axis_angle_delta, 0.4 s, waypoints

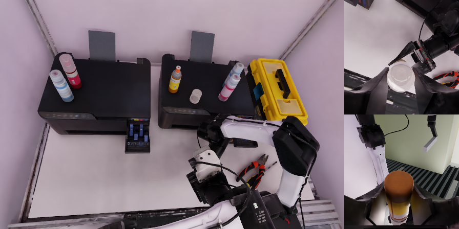R 137 -3 146, -69 66 -29, -70 -70 8, 35. L 136 16 250, 80 6 -60, 27 -92 27, 37. Camera 36 211 821, 46 -22 -86, -20 -97 15

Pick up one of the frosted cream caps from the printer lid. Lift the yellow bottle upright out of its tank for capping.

right position: -0.1 -0.1 -0.1; rotation: 0.03 -0.66 0.75 0.5; gripper: 0.0
left position: 0.3 -0.8 -1.6; rotation: -0.52 0.62 -0.58 1.6; gripper: 0.0
